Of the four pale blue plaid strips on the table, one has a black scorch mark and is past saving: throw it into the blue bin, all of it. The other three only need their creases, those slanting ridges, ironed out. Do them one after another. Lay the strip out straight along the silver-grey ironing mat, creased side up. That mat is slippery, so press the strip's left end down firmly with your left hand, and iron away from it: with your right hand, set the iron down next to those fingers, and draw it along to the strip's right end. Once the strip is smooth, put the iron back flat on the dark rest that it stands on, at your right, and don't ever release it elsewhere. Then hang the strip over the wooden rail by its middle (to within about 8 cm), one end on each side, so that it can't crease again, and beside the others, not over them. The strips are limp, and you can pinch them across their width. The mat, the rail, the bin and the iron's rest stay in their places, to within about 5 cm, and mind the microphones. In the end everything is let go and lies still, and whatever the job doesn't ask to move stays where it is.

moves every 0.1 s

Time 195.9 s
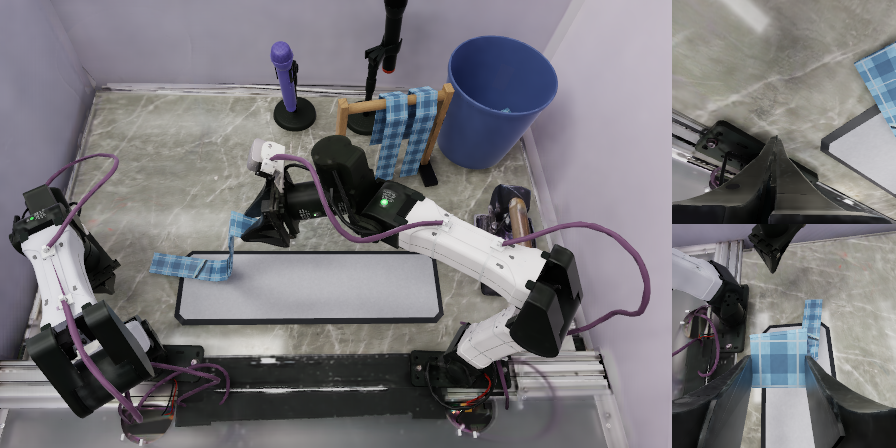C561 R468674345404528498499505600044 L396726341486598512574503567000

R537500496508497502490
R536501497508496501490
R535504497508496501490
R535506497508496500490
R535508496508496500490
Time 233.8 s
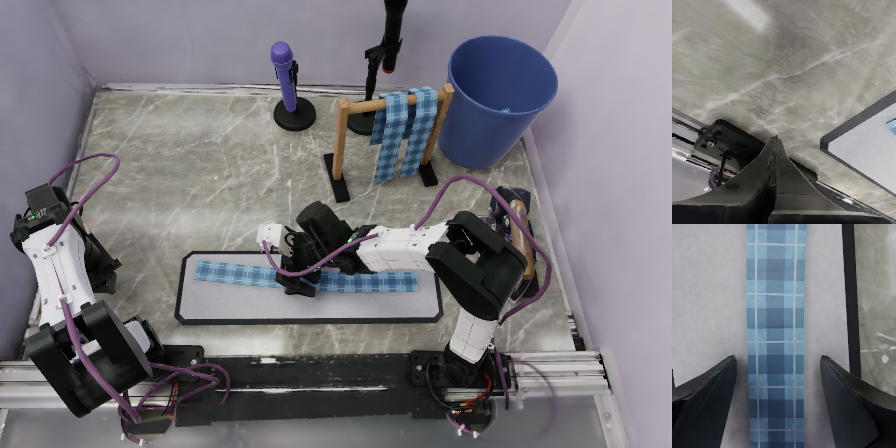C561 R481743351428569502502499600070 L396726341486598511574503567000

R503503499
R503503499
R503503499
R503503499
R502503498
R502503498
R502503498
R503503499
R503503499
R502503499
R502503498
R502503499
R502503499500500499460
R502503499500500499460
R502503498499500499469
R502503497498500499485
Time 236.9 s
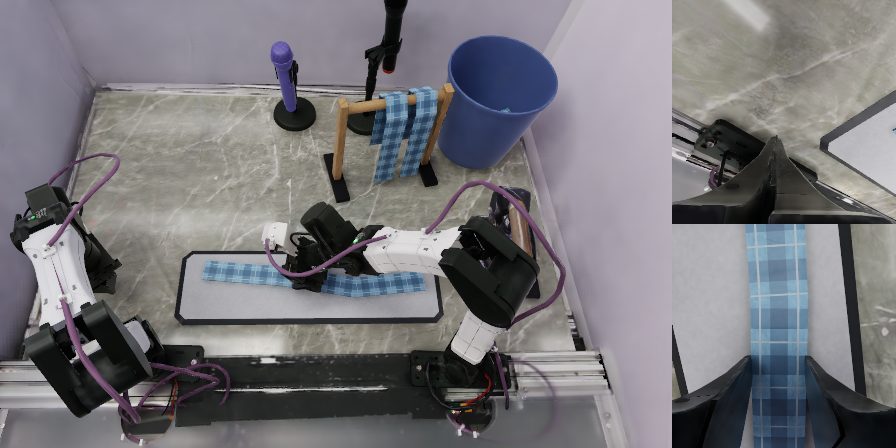C561 R486739351431572508510499599044 L396726341486598511574503567000

R502425520509516513490
R504422527510517515490
R507421532510518515490
R504430530510515513490
R504414536513517517490
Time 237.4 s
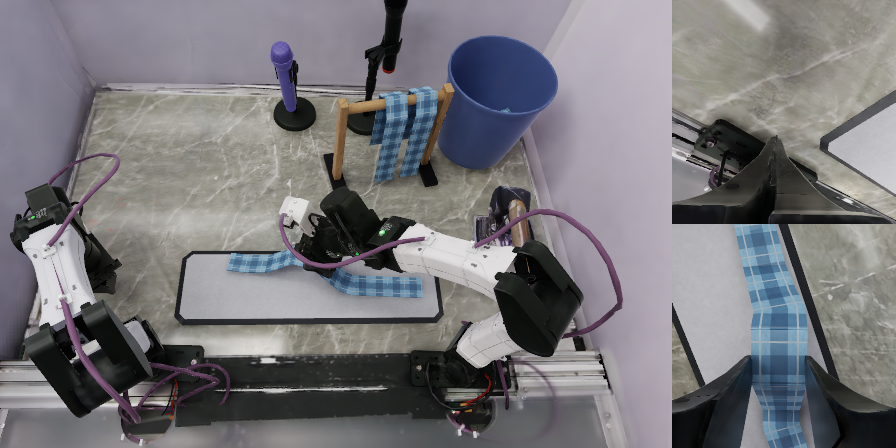C561 R492723356432569524528494596044 L396726341486598511574503567000

R497426528512512516490
R504419532513515516490
R500430527512511515490
R505416531514514517490
R501426526513511516490
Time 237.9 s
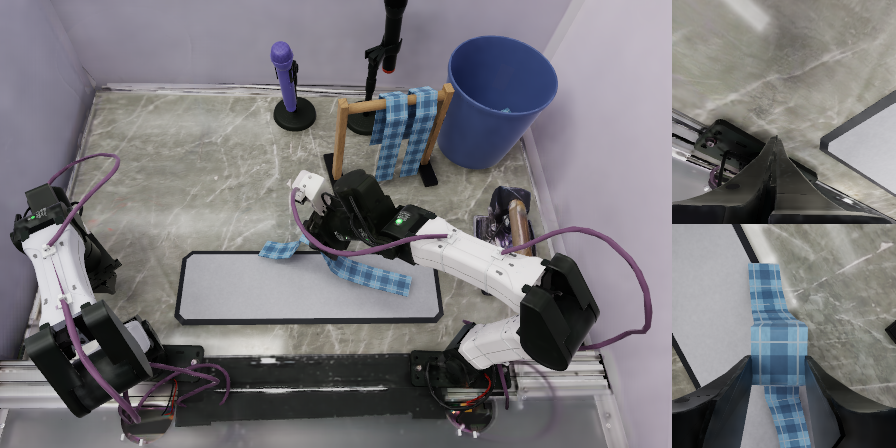C561 R496711362433564536541491591044 L396726341486598511574503567000

R507414530514515517490
R503424525513511516490
R508413529515515517490
R505424523514511516490
R511413528515515517490
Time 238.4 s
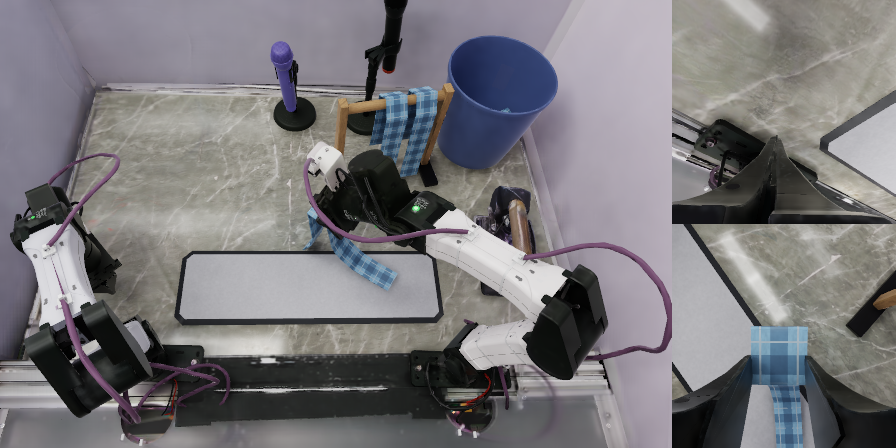C561 R500698369435559548553489584044 L396726341486598511574503567000

R507423522514511516490
R513411528516515517490
R509422521515511515490
R514411525516515516490
R511422519515511515490
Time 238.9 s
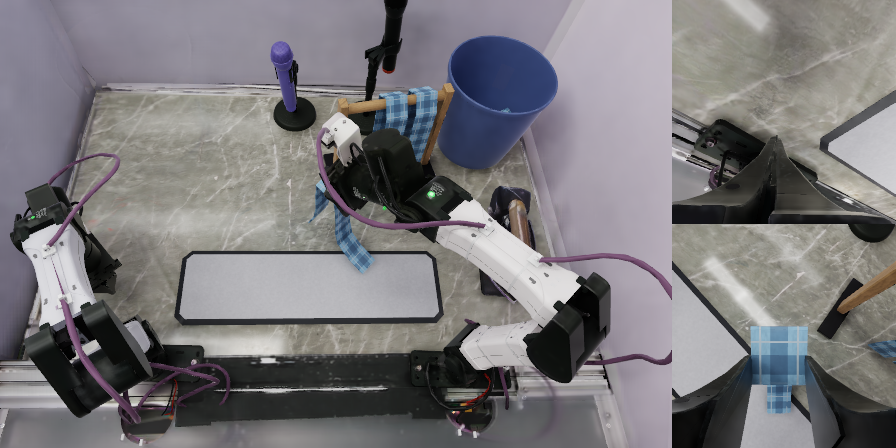C561 R505685376440552560564487576044 L396726341486598511574503567000

R516410524516515517490
R513424519515511515490
R518412523516515516490
R513425518515512515490
R518415522516515516490
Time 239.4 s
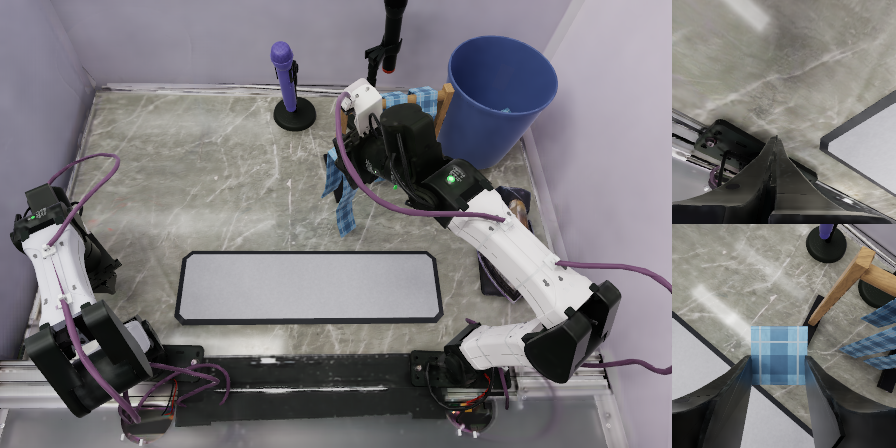C561 R510670382445544571574486566044 L396726341486598511574503567000

R513429518514512514490
R519418523515515515490
R515429517514512513490
R520418521515515514490
R516430514514512513490
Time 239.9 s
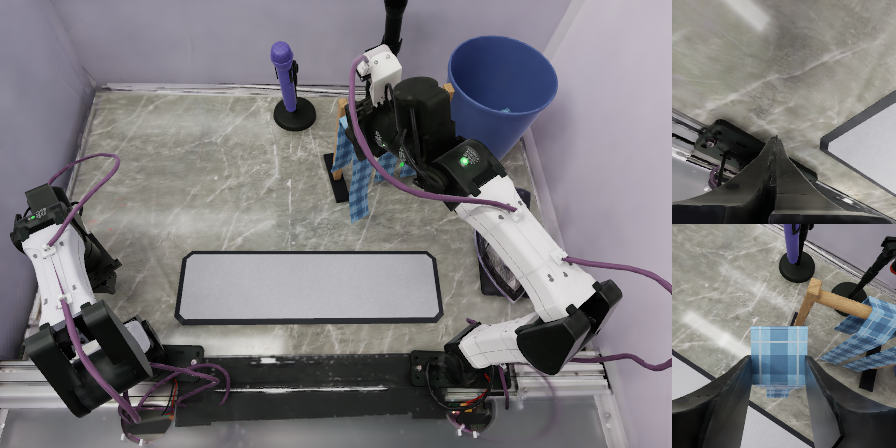C561 R514657389453537580583487555044 L396726341486598511574503567000

R522418520515515514490
R518431513514512513490
R524418518515515514490
R519432511514512513490
R522423518516515514490
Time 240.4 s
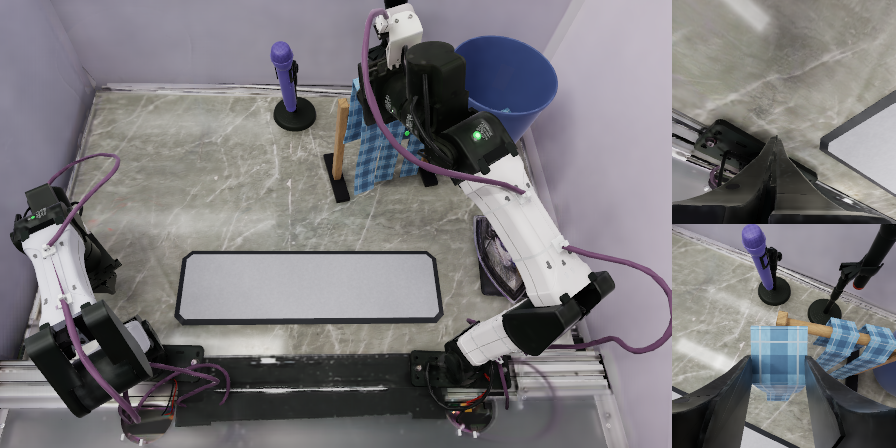C561 R519643396463531588590488542044 L396726341486598511574503567000

R524420523517518515490
R521427519516516514490
R517433524518513514490
R515442525518509513490
R509443534521507513490
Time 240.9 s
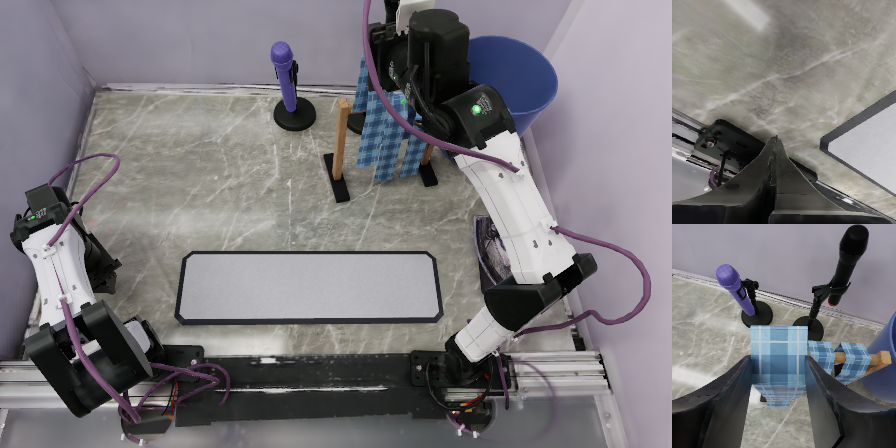C561 R523635407474524593595490529044 L396726341486598511574503567000

R504441541524505513490
R498442541527502513490
R495439540529501514490
R495442536528500513490
R495449533526499512490
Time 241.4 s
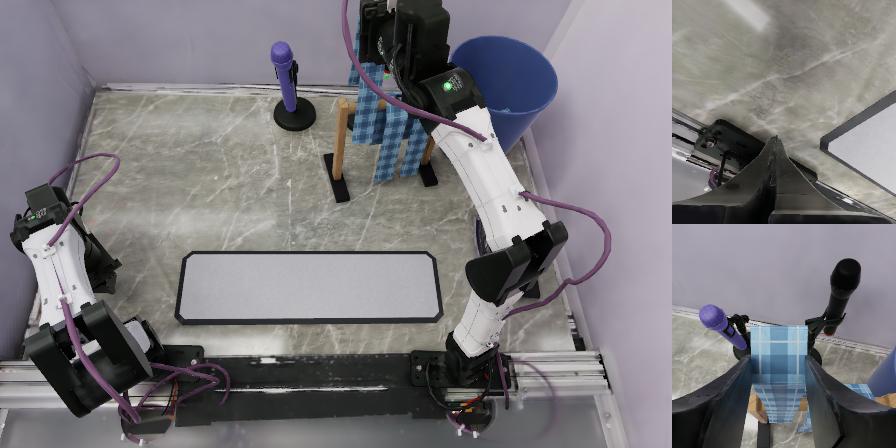C561 R521637425478515596597492524044 L396726341486598511574503567000

R498464522517499509490
R500478513509499506490
R502490504502499504490
R502498499498499503490
R503505497495499503490
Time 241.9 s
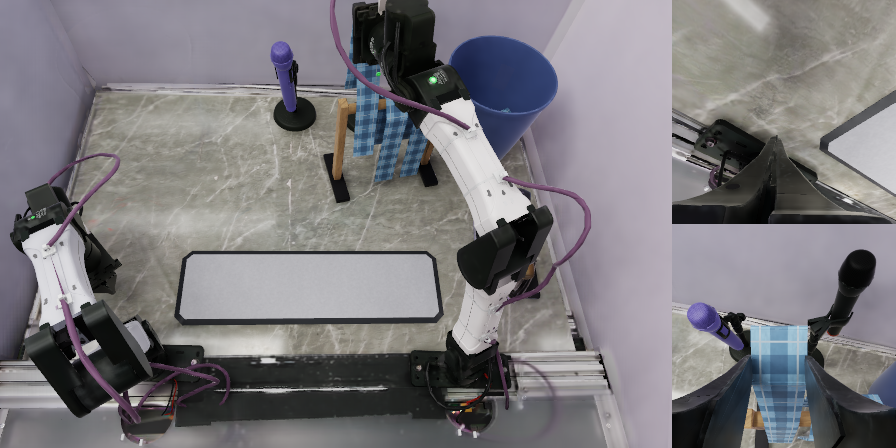C561 R520646431478521595597492524044 L396726341486598511574503567000

R503509498493499503490
R503512499492500503490
R502516500491500503490
R501515500491500503490
R501509501492500503490
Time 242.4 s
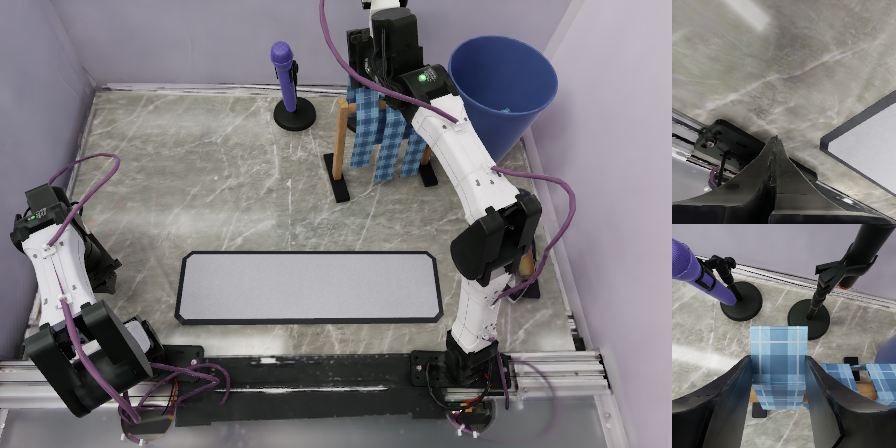C561 R520666430480545587596492527044 L396726341486598511574503567000

R501493501497500505490
R500486503500501506490
R500480503502501506490
R499477504504501506490
R499477506504501506490
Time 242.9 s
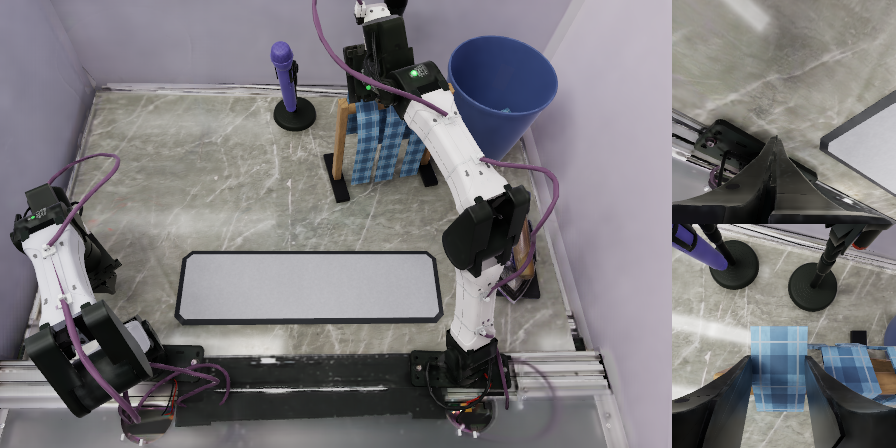C561 R520678429482559579596493527044 L396726341486598511574503567000

R499474506506501507490
R499472507507501507490
R499471507507501507490
R499473507507501506490
R499476508506501506490
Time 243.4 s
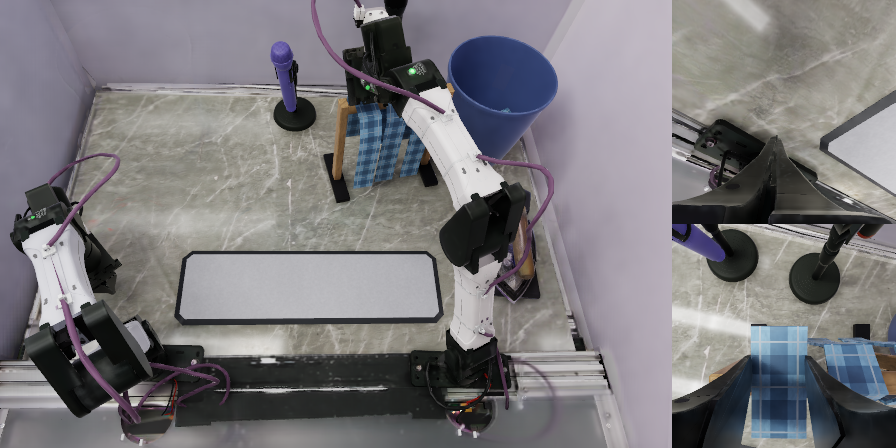C561 R521680429482561577596494527044 L396726341486598511574503567000

R499478508505501506490
R498480507505500506490
R499480507505500505490
R499479506506500505490
R499479506506501505490
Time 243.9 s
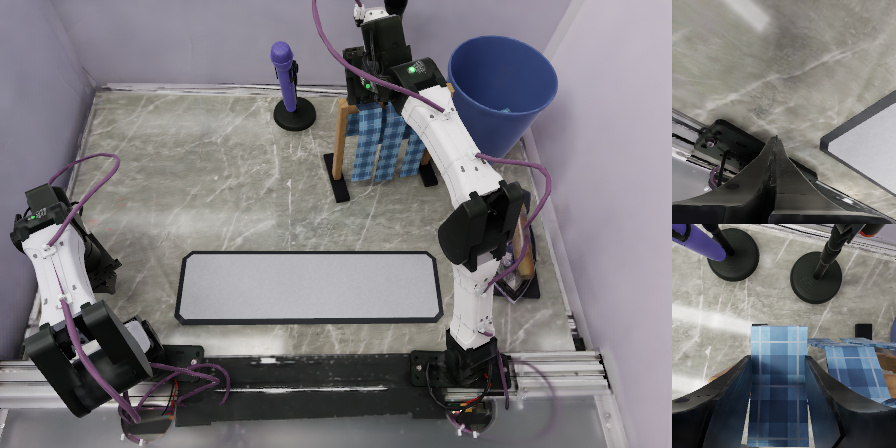C561 R520680430482562576596495527044 L396726341486598511574503567000

R499479505506501505490
R499479505506501505490
R499479505506500505490
R499479505506500504490
R499479505506500504490
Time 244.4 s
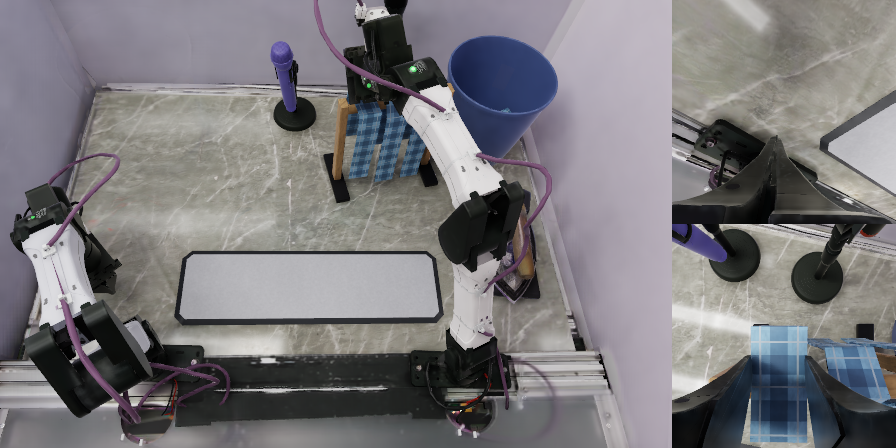C561 R520680430481562576596496527044 L396726341486598511574503567000

R499480505506500503490
R499484504505500503490
R499489503504500502490
R499492503503500502490
R499492502503500501490
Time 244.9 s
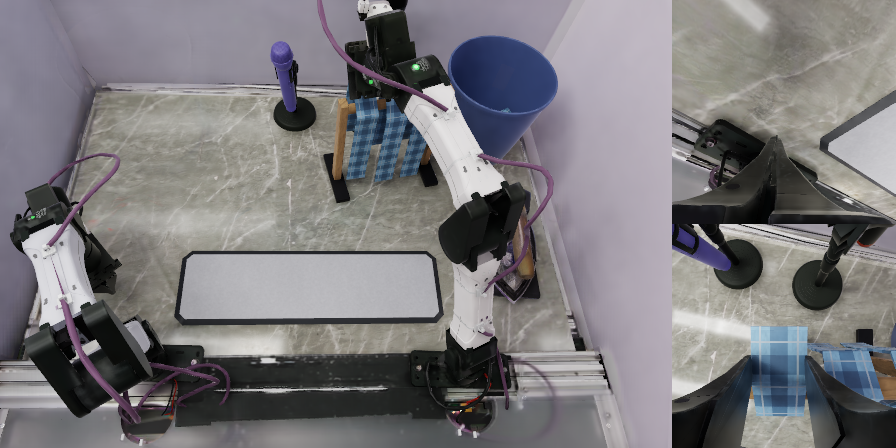C561 R520677431480560578596497527044 L396726341486598511574503567000

R499493502
R500494501
R500494500
R500496500
R500497499
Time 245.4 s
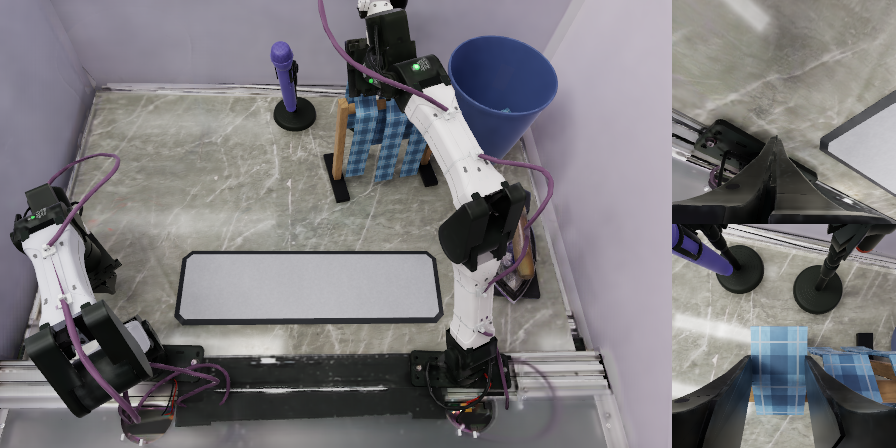C561 R520676431480558579596497527044 L396726341486598511574503567000

R501498499
hold
hold
hold
hold
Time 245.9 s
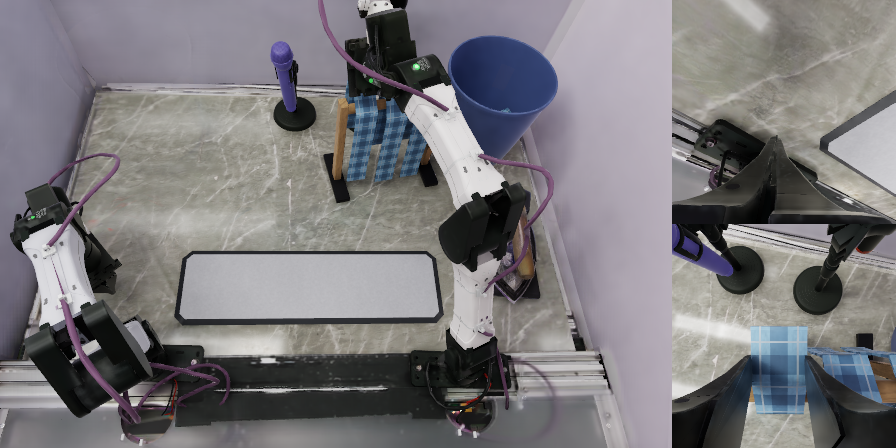C561 R520676431480558579596497527044 L396726341486598511574503567000

hold
hold
hold
hold
hold
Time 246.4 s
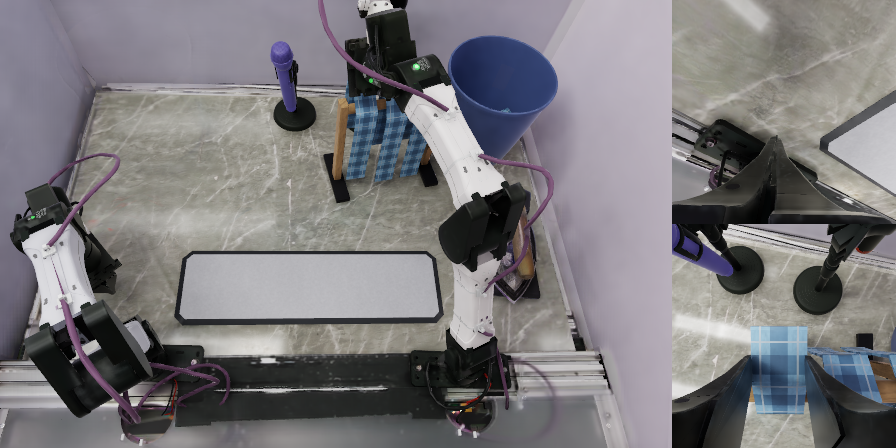C561 R520676431480558579596497527044 L396726341486598511574503567000

R500499499500501500523
R500499499500501500523
R500499499500500500520
hold
hold
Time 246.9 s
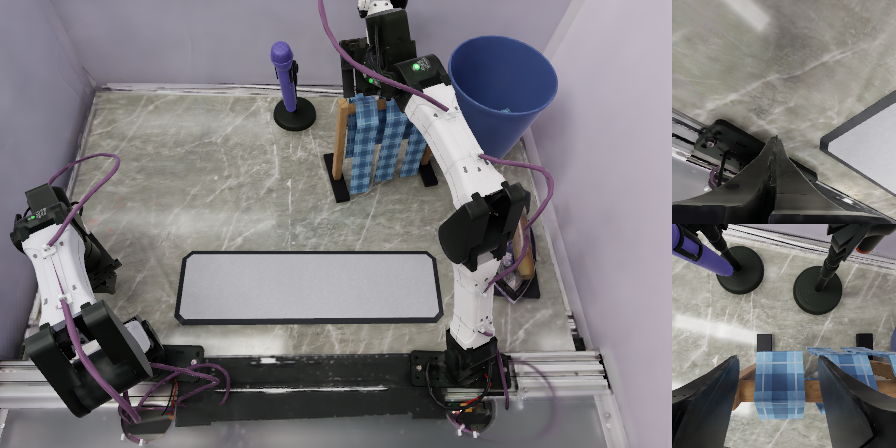C561 R520676431480558579596497527066 L396726341486598511574503567000

hold
hold
R502491494
R503484489
R506473477
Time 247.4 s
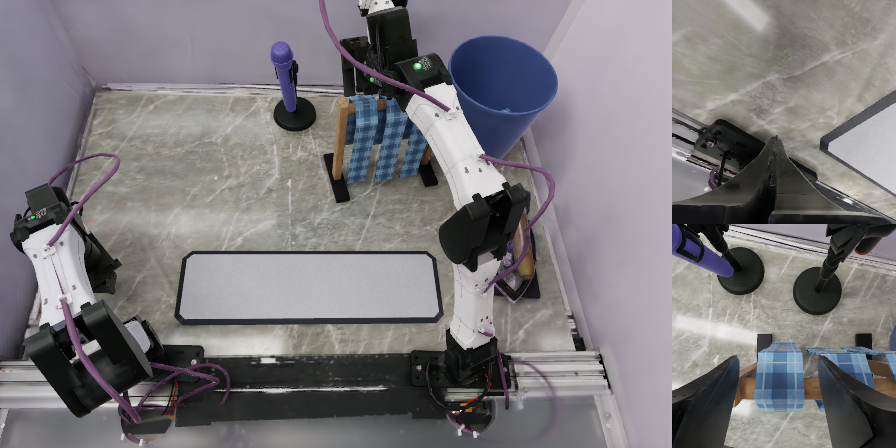C561 R520673431480557579596497527066 L396726341486598511574503567000

R509465466
R513469456
R512476451
R510489449497500499500
R510505450494501498500
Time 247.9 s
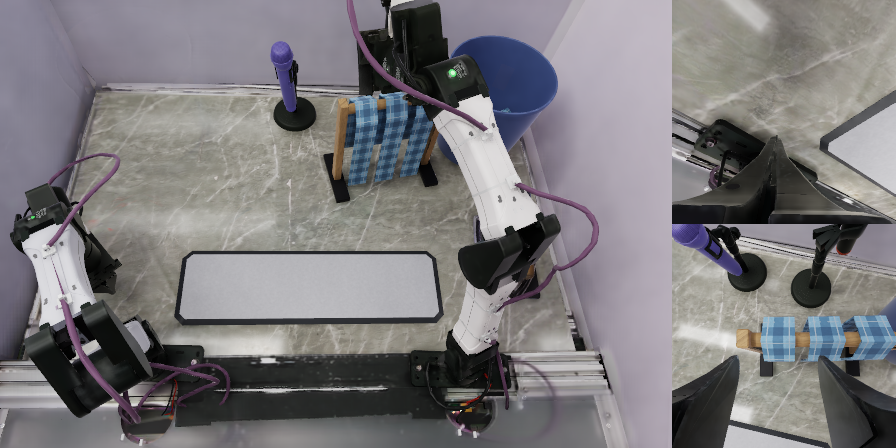C561 R525656415478551583596498527066 L396726341486598511574503567000

R509515454492501497500
R508518459492501497500
R505520471492501497500
R504519475492501497500
R503519479493501497500
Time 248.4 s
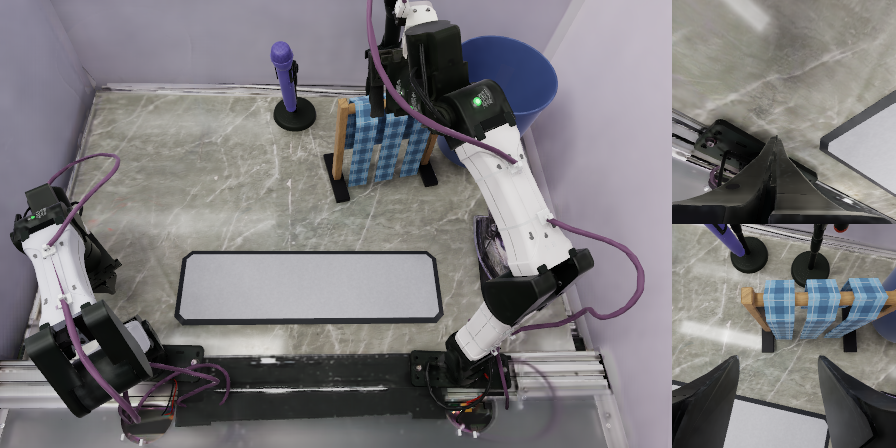C561 R529653401478551583596498526066 L396726341486598511574503567000

R502522479492501497500
R502522480492501497500
R501519486493501497500
R501519489493501497500
R500522491493501497500
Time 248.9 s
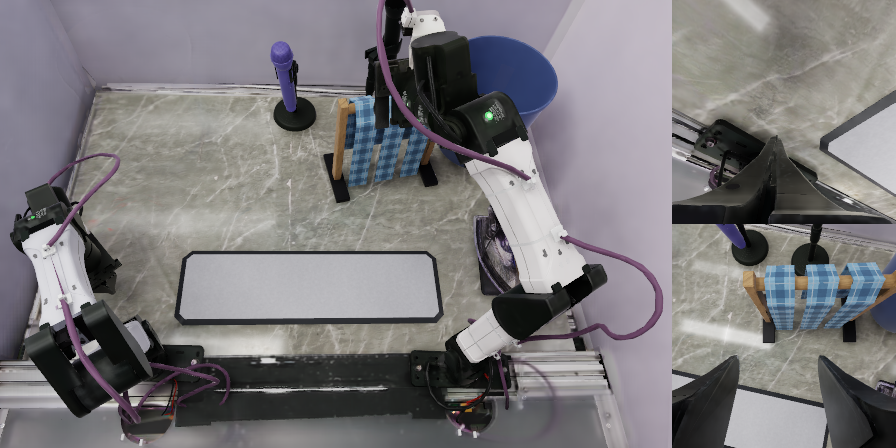C561 R530652394479551583597498526066 L396726341486598511574503567000

R500524491492500496500
R500523490492500496500
R500520490493500497500
R500520490493500497500
R499521493493501497500
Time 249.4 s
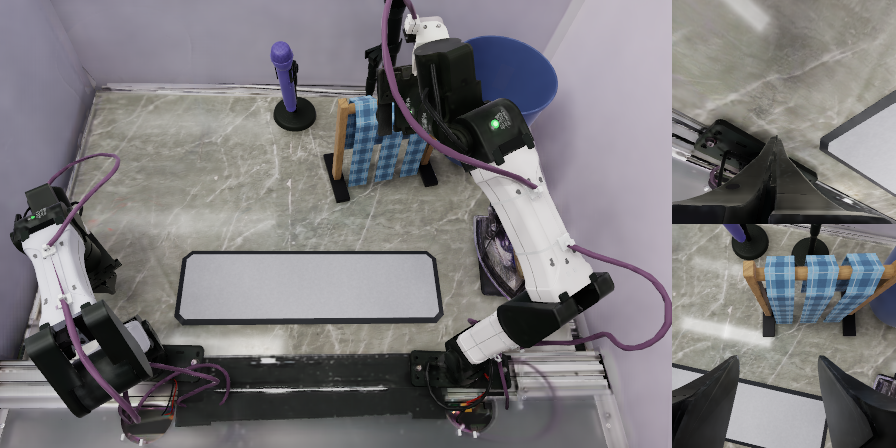C561 R531651391478552583596498526066 L396726341486598511574503567000

R498522497493501497500
R497523500493501496500
R497525501492500496500
R497524501493500496500
R497524501493500496500
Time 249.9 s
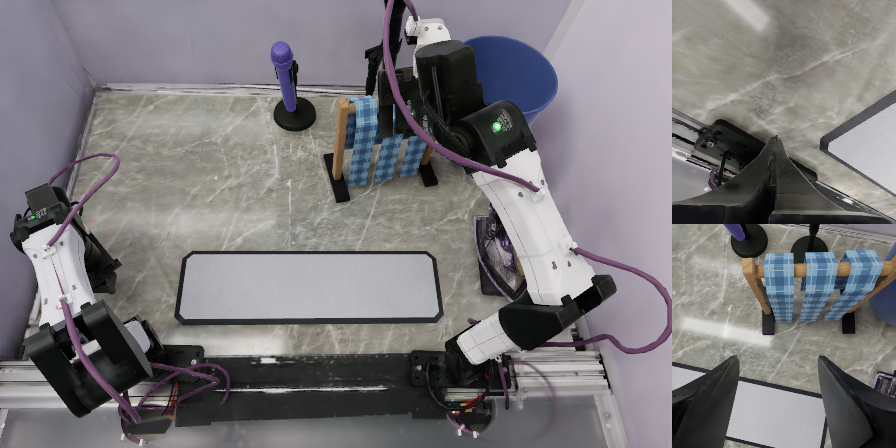C561 R531652390479553582597498526066 L396726341486598511574503567000

R497522501493500497500
R497515501495500498500
R497510503497500499500
R498507503
R498504502
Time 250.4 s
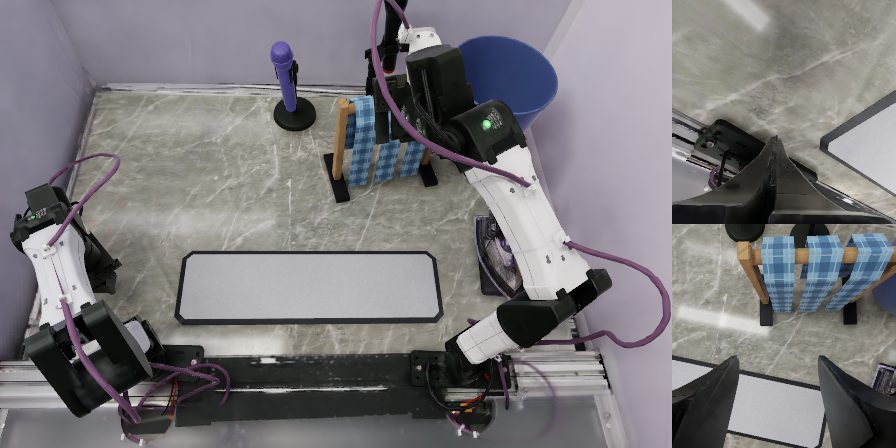C561 R531657390480557580597497526066 L396726341486598511574503567000

hold
hold
hold
hold
hold
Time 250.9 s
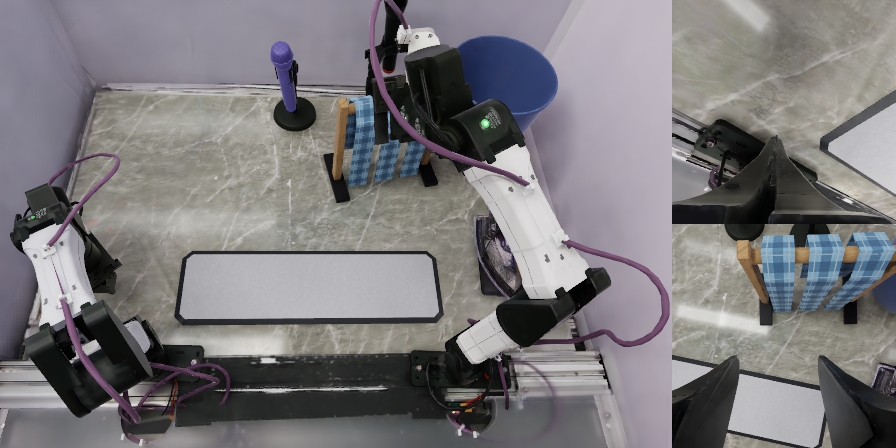C561 R530657390481558579597497526066 L396726341486598511574503567000

hold
hold
hold
hold
hold
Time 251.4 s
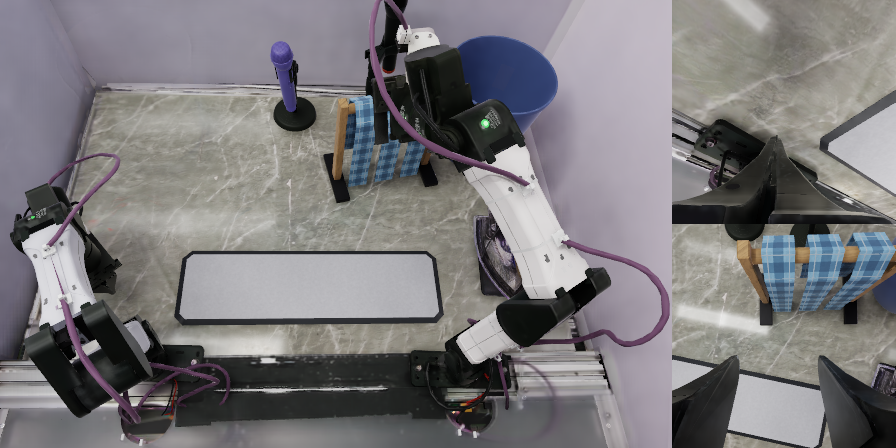C561 R530657390481558579597497526066 L396726341486598511574503567000

hold
hold
hold
hold
hold
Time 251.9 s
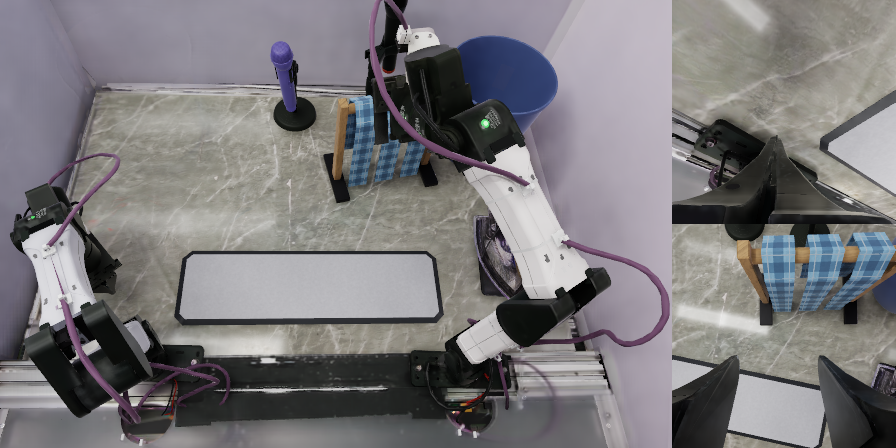C561 R530657390481558579597497526066 L396726341486598511574503567000

done
